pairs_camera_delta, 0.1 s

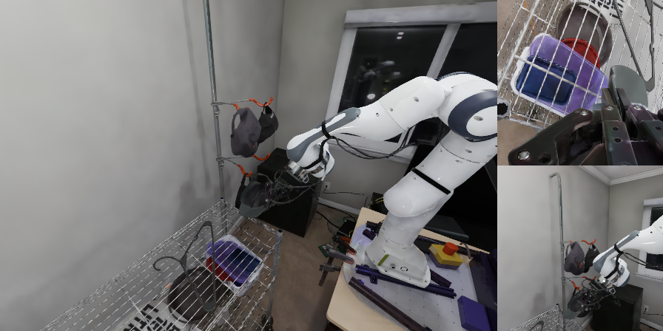R 79 171 863, -60 78 18, -80 -59 -8, 7. Camera 752, 0 -86 -51

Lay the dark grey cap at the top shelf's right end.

position x=-55 y=+39 z=-50 rotation rx=-4.3 ry=-12.4 rz=+7.4 grip=-7
